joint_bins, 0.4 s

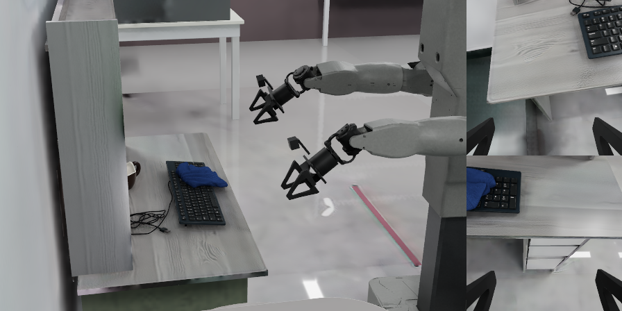R joints 5 -9 0 97 0 -39 0, 605 -292 162, 80 -7 -60, 2 -99 15, 89. L joints -6 10 -1 -97 0 39 1, 595 285 146, 78 7 -62, -4 -99 -16, 89. Torso joints -170. Base. Camera 901 1848 879, -10 -92 -37, -99 10 0

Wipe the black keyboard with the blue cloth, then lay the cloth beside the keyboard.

128 128 128 128 128 128 128 253 128 128 128 128 128 128 128 253 128 141 119 122
